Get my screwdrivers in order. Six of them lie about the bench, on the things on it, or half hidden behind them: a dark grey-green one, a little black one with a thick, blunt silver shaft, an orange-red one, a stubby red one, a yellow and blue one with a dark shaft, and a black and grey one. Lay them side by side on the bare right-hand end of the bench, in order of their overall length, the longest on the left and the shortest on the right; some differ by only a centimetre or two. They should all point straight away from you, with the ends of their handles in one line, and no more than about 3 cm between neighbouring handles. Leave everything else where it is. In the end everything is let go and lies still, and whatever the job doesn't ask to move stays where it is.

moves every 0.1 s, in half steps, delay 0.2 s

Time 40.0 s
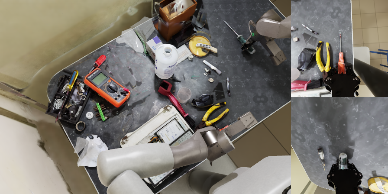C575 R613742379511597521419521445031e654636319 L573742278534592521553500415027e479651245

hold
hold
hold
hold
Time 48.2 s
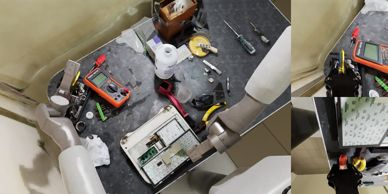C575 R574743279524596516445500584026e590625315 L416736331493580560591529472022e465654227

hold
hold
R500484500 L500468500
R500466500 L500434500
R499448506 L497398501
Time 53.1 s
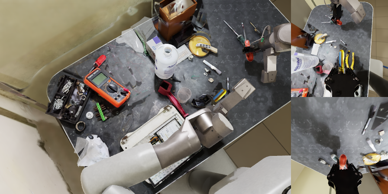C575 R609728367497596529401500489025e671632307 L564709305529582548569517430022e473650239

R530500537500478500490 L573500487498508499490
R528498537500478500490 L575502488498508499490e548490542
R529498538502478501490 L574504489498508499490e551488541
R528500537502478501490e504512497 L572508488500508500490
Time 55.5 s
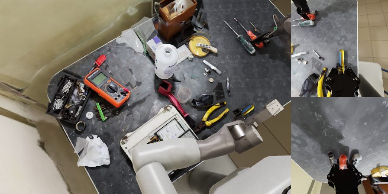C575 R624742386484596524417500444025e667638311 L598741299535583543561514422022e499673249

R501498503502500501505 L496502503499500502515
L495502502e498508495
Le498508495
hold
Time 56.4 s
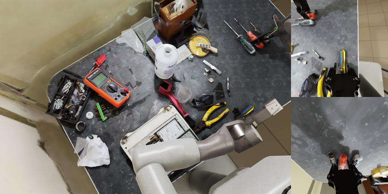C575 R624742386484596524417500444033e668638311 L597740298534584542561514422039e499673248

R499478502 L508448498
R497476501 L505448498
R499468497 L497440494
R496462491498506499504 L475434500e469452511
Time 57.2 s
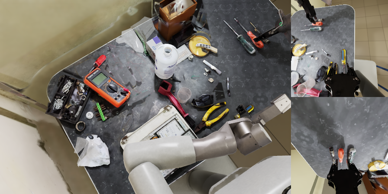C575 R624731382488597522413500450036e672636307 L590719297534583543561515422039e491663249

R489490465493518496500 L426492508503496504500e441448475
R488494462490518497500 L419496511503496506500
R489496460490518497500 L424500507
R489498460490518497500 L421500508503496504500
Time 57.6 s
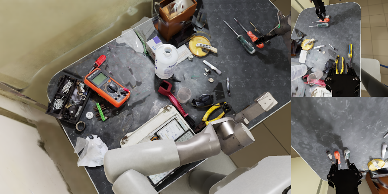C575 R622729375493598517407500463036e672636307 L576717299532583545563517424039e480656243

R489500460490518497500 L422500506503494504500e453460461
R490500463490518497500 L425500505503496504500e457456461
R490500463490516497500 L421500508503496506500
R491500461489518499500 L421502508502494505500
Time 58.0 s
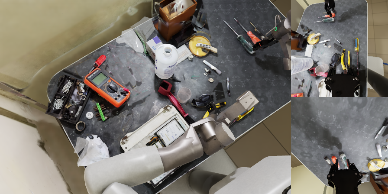C575 R620729367497599511403500476036e673636307 L561717300530583547565519426039e470650235

R489500460489518499500 L425502505503494504500
R489500460489518499500 L424500507503494504500
R491502461489518499500 L423502504502496505500
R491502461489518499500 L424500507502496505500
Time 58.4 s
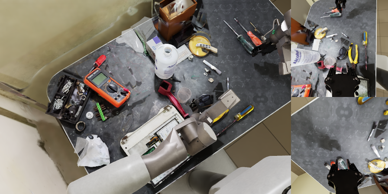C575 R618728360499600504401499490036e673635306 L546717301526583549567522429039e463645226

R491500461489518499500 L424500507502494505500
R491500461489518499500 L422500511504492505500
R491502461488518501500 L422502511504492505500
R492502460488518501500 L421502512502492505500
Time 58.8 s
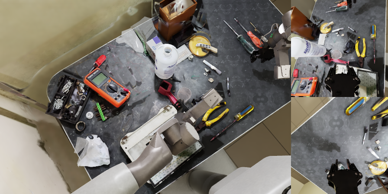C575 R616728352500600496400500503036e673635306 L531717303522583552568525431039e459641217

R492500460488518501500 L422502515502492505500
R491500461490518502500 L423500518502492505500
R491502461490518502500 L423502520502492505500
R492502460489520503500 L423500525503492506500
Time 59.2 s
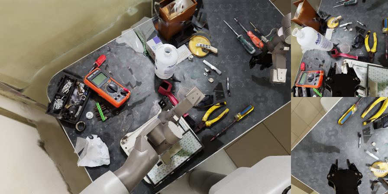C575 R614728345498599489401500517036e674636305 L517717305517583554571528435039e456638210

R492500460489518503500 L424500523503492506500
R495500459489518503500 L425502526502492505500e497506485
R492500460489518503500 L425502530501492507500e498510490
R492502460489520503500 L428502532503492506500
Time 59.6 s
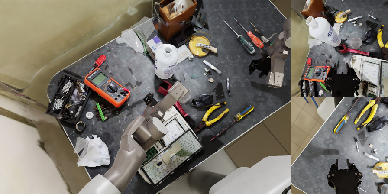C575 R612728337493598482405499530036e677636303 L502717310511582556572532439039e455637207

R490502459489520503500 L432500534503492506500
R490502459489518503500 L432502534502490505500
R492502460489518503500 L433502537501492507500
R493502458488518505500 L435500540502492508500
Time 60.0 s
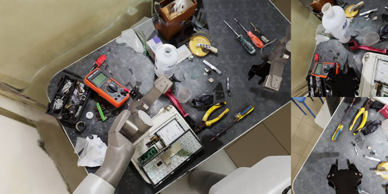C575 R610728329488597477410499543036e679638300 L488717317505581558575536444039e455638207

R493502458490518506500 L436500543502492508500e506512519
R493502458491520504500 L439502542502492508500e505516521
R491502457490520506500 L442506544502490505500
R491502457490518506500 L444506545502490505500
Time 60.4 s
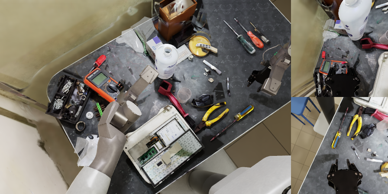C575 R609728322481594473417499555036e683639296 L475717325497580560575541449039e456638211

R491502457490518506500 L442508549502490508500
R489502458490520506500 L442512549502492508500
R490502459492520507500 L446516546502492508500
R492504460492518507500 L448524547501490507500
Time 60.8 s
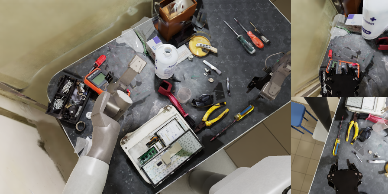C575 R606728314473592470425499567036e686641290 L464717334489579561577545455039e458640217

R492506460492516507500 L451530549501490507500e524534544
R491508461492516507500 L454530548502490510500e526538545
R495506475494510503500 L477522526500492504500
R497508480496506503500 L487522525
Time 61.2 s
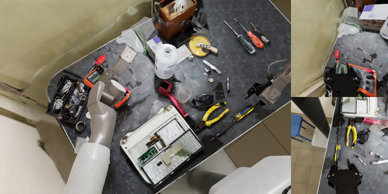C575 R604729307464589470434499575036e689643284 L453722344480577561577551461039e462644225

R493508483 L482524529501498503500
R495510479497504501500e500490500 L480528528501496503500
R497508485497504501500e499490502 L487528520499496502500
R499508486 L489520517
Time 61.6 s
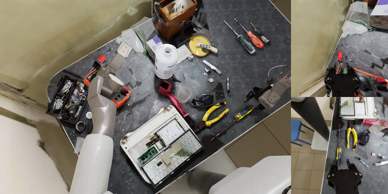C575 R603730305462588471437498578036e690643282 L449726349478576561577552463039e466648230

R497504489 L494514511
R496504491 L495514509499500502500
R498506492 L498516508
R498508492497500501500 L498518508
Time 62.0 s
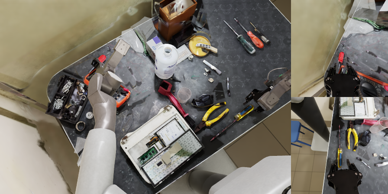C575 R603731303461587471438499578036e690642282 L447728352477576561577552464039e469650234

R498506492 L498516508
R498506492 L498516508
R498506495 L499512506
R500504496 L501508503
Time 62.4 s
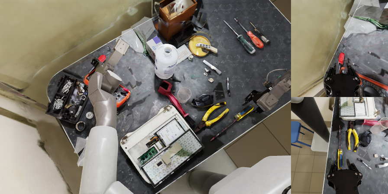C575 R602732302461587470438499578036e690642283 L446730354477576561577552464039e471651236

R500502496 L502504501
L503504499
L503504499
L503504499
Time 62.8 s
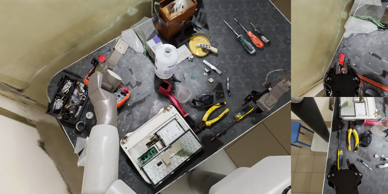C575 R602733302461587470438499578036e690641283 L446731354477576561577552464039e472652237

L503504499
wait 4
L497512510499502502500
L494522515
L492526514498502504500
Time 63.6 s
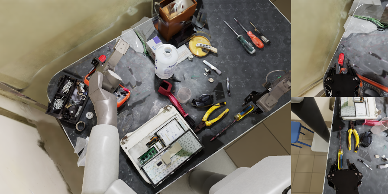C575 R602733302461587470438499578036e690641283 L446732355477576561576553463039e473653238

L490520510
L494510506499502502500
L494508506
L494510508
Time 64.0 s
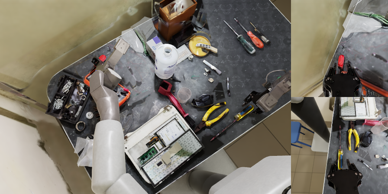C575 R602733302461587470438499578036e690641283 L445736357477576560575553461039e477655242

L495512509
L496512507
L495512509
L497508505
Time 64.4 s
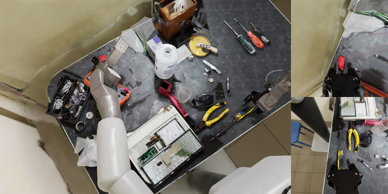C575 R602733302461587470438499578036e690641283 L445738359477576560575554461039e480657244

hold
hold
hold
hold
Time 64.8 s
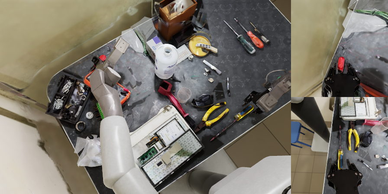C575 R602733302461587470438499578036e690641283 L445739359477576560575553461039e482658245

L497498501500500500495
L497500501500500500495
L499500502500500500495
hold
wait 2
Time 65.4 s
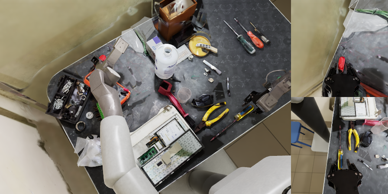C575 R602733302461587470438499578036e690641283 L444739360477576560575554461033e483658246

hold
L499508506
L499510506
L498508504
L496504500
hold
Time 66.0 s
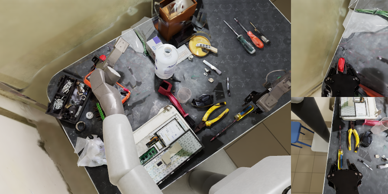C575 R602733302461587470438499578036e690641283 L444740360477577560575553461033e486659247

hold
hold
L498508508
L497510510
L498508504502498501495
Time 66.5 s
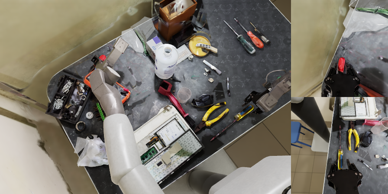C575 R602733302461587470438499578036e690641283 L443741361477576560575553460033e488661249

L494506499500498500495e508504502
L496504498
hold
hold
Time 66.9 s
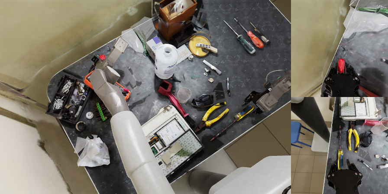C575 R602733302461587470438499578036e690641283 L443741362477576561575554461028e495663251

hold
L500500500500500500495
L500500500500500500495
L500502500500500500490
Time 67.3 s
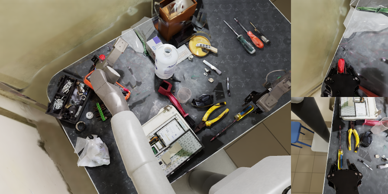C575 R602733302461587470438500578036e690641283 L443742362477576561575554461027e495663252

L500502500500500500495
L499502502500500500495
L500500500500500500495
L500500500500500500505
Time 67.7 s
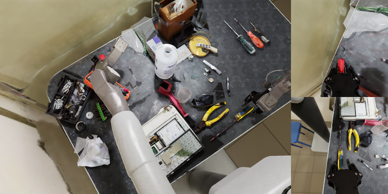C575 R602733302461587470438500578036e690641283 L443742362477576561575554461026e494663251

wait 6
R503506499 L502484501
R505514496 L504468502
R506520494 L515446510501504498500e424450473
R504524493 L524432515498508495500
R499524493 L545438526498510495500
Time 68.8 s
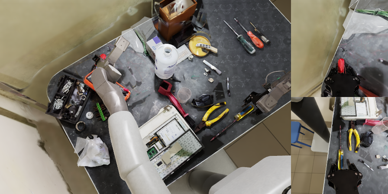C575 R602735301461587470438499578036e690641284 L445738361477577560575553460026e490659250

R496524491 L554452526498510495500
R495520493 L561468510498510495500
R497516494 L556476498500506496500
R499512497 L542484493500506496500
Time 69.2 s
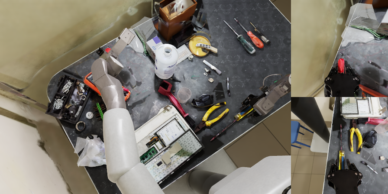C575 R601739299460587469438499578036e689641286 L456730365485579559574549454026e484653248

R498510499 L532486492
R498510499 L525488491499502497500
R500508500 L521490491e483502484
R501506498 L514488496501502498500e487506486
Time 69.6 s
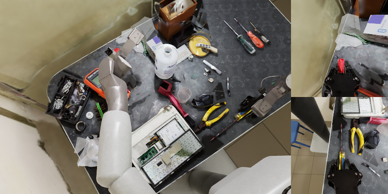C575 R600741299461587470438499578036e687641288 L464729363489580558574546451026e480650245

R500504500 L514492494
R500504500 L512494495
R500504500 L510494494500502500500
R500506500 L510494494
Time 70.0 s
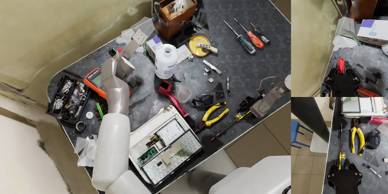C575 R600742298461587469438499578036e687641289 L467728361490581558574545450026e478651243

R500504500 L505492496
R502504501500502500470 L500492500
R502502501500502500470 L495490504
R503502499498500499481 L494490503
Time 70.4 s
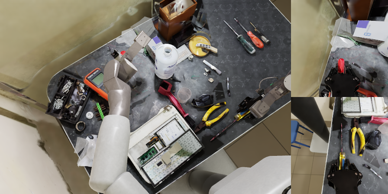C575 R600742298461587470438499578026e687641290 L469729360491581558573545449026e477650243

R503502499499500497483 L495492504
R502502501501500498483 L495492504
R502500501500500500483 L496494503
L497494501
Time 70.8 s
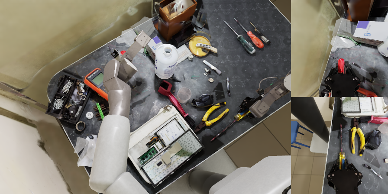C575 R600742298461587469438500578024e687641290 L469728360491581558574545449026e476650242

hold
hold
hold
hold
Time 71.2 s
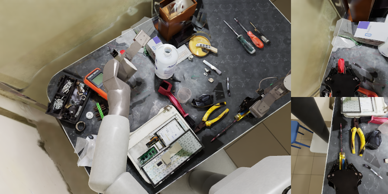C575 R600742298461587469438500578024e687641289 L469728361491581558574545450026e476649242

R502486501 L505472496499502497500
R500472500 L507442490497502496500
R494474503 L504444497
R493470505 L514450487498502495500
R495462504 L526454468495504493500
R493458517504508502490 L532452458495506493500
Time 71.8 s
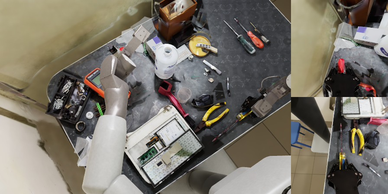C575 R601738298462587469438501578024e689641286 L470719358493582557574542448026e472644239

R493462526502516501490 L541462449494506490500
R495468527501514503490 L538474450494504490500
R495476531503516504490 L538482450495504493500e474504464
R495482538502522501490 L544490447495506493500e475512462
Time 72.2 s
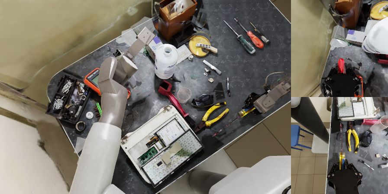C575 R601732301459587472444501583024e691642282 L477711349500585553575535444026e467640233

R496486541502524501490e502492496 L552498441494506490500
R497490544502524501490e501490498 L552502441493506492500
R502496539500524500490 L552502444495506493500
R500496538500524500490 L556502446495506493500
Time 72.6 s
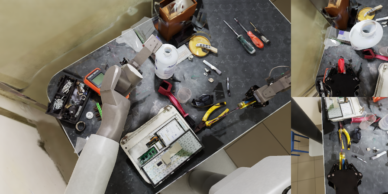C575 R600729309455587480459500591024e691641280 L486709338506586550575529440026e463641226

R498496542502524501490 L559504450495506493500
R497496544502524501490 L563502454495506493500
R498496542502522501490 L563502454493504492500
R498496542502522501490 L565502460495504493500
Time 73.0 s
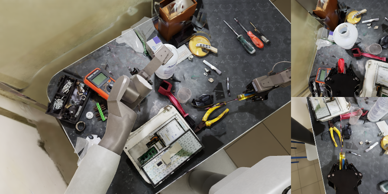C575 R601729317452587488475500597024e691641280 L497710328512588546574523437026e460642222

R498498542500524500490 L567502463494506494500
R497498539500524500490 L570502462494506494500
R497498539502522501490 L572502468497506494500
R496496541502522501490 L578502469495508493500e506500514
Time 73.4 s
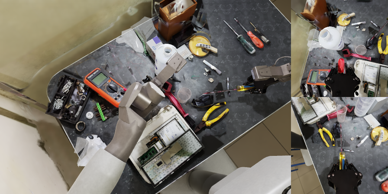C575 R601729325451587496493500600024e691641280 L509709320516589543574518435026e460644221

R496496541500522500490 L577502471494508494500e509492521
R496496541499522502490 L572500475496506498500
R496498541502524501490 L574502476496506495500
R499498540502524501490 L581502475495508493500e516506529
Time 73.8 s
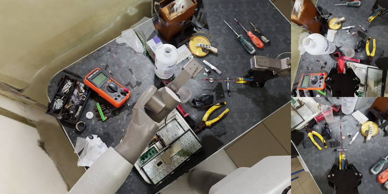C575 R601729333451587504510500600024e691642282 L523709315520590539572514432026e462645224

R495498538500522500490 L578502476496506495500e517500532
R498498542500522500490 L575502479496506498500
R496496541502522501490 L576502477495508497500
R497496539502522501490 L578502476496508495500
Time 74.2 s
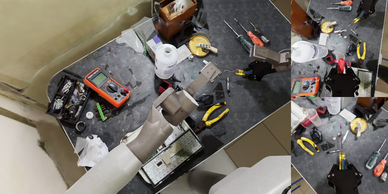C575 R601729341453587513527500596024e689642284 L537710311524590536570509429025e465647229

R497496539500522500490 L578502476497506496500e525496534
R496498541500522500490 L579502474497506496500e524482536
R496498541502522501490 L573500478498508499500
R497498539502522501490 L573502478496508498500
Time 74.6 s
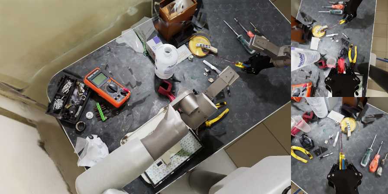C575 R602729349456587521544500590024e688641287 L552710306528590533568505427025e470649236

R497496539500522500490 L574502476497506496500
R496496541500522500490 L575504474497506496500e535464541
R495496543501522498490 L576504472496506498500e538450543
R496498541501522498490 L569502478499508502500
